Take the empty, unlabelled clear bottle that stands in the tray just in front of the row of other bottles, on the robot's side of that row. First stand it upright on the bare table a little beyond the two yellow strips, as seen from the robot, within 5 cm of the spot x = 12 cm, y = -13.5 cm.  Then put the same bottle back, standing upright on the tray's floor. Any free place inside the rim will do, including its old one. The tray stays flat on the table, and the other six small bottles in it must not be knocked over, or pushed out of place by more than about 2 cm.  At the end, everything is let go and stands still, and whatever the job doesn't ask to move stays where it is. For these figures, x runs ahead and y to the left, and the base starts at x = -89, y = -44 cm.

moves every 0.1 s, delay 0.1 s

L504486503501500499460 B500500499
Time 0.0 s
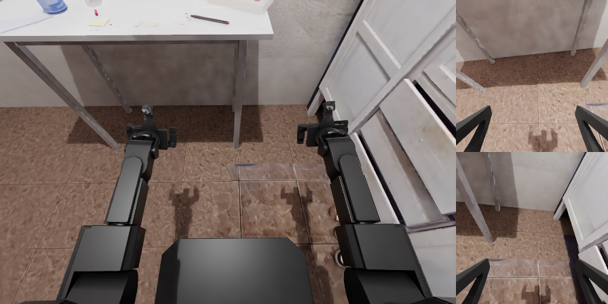C559 R573622353509551585599484499099e578602235 L435626352490554584599515502099e429602236

R500498501 L508473506501500498460
R500498501 L514455513504501497460
R500498501 L519445516506501496480
L522442516506501495495
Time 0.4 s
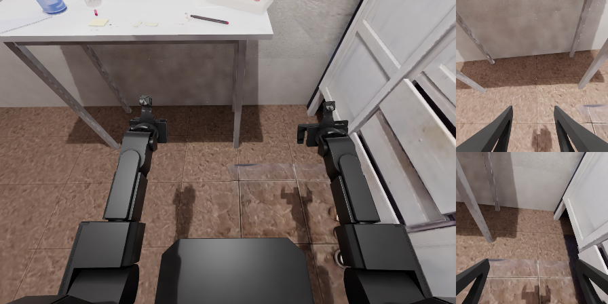C559 R572622353509551585599484499099e578602235 L437614356491554584599513502043e430602239

L523441515506501495500
L522439515506501495500
L523440515506501495500
L524441515506501495500
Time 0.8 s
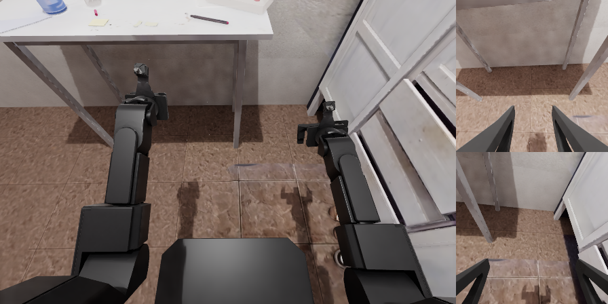C559 R572622353509551585599484499099e578602235 L443593361494550586600507503043e434601250

L525442515506502495500
L526444518506502496500
L526446521505501496500
L529452525502500497500
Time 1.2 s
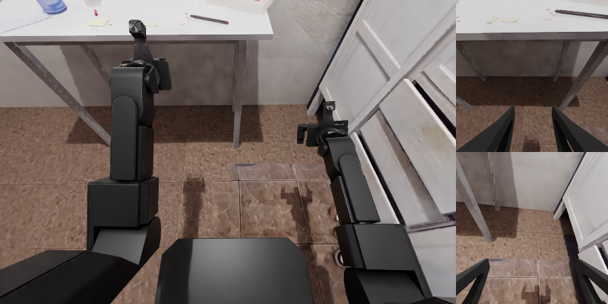C559 R572622353509551585599484499099e578602235 L451572369497545589600501503043e439596264

L530458529498500499500
L528474528496501500500e510475541
L522485523e503479529
L516497516496501501500
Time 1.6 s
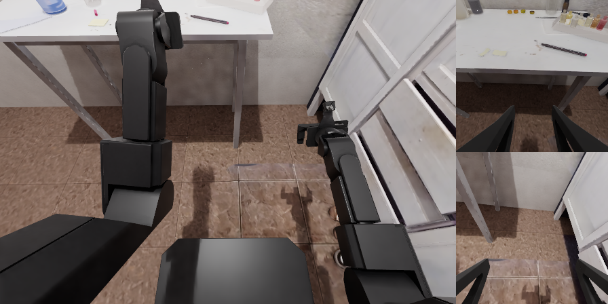C559 R573622353509551585599484499099e578602235 L461557379497545589600499503043e445588279

L511500512496500500500
L509498508
L511498507e498491509
L510501507498500501500e496491509
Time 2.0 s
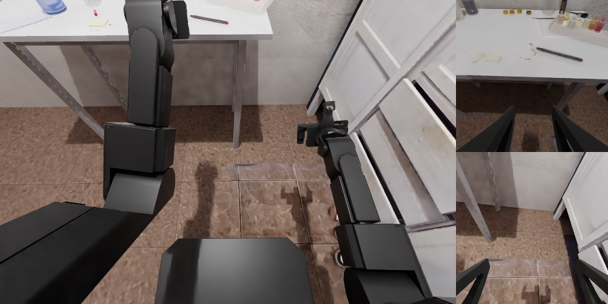C559 R572622353509551585599484499099e578602235 L463556383497547588600498505043e445584284

L509500508498501502500
L501500507
L502501506
L504501506
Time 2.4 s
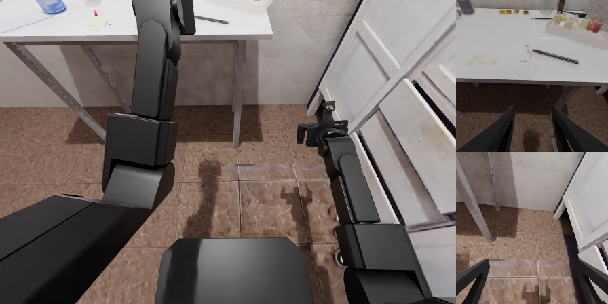C559 R572622353509551585599484499099e578602235 L466556386497548588600499504043e445581287

L505499506498500501500e494491508
L505501504e492492507
L502501502
L496504501
